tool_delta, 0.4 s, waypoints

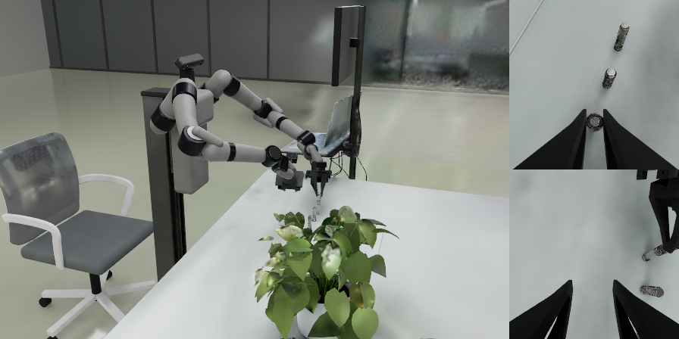R 141 699 1695, 11 76 64, 98 1 -17, 39. L 261 737 1736, -2 72 -70, -100 0 3, 16. Camera 828, 0 34 94, 100 0 0

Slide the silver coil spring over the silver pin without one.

R500500500500500500501 L493500509500500500494
